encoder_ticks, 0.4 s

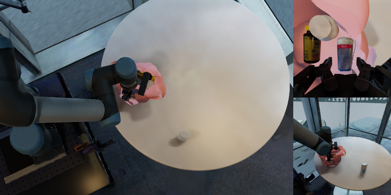R joints -191 -80 131 -141 -90 31, 438 54 81, 0 0 -100, -66 -75 0, 60. Camera 345 -320 1395, 11 23 -97, 90 -43 0
-121,1136,3536,447,1023,2398,60

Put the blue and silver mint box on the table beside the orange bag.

-123,1139,3537,442,1022,2397,60
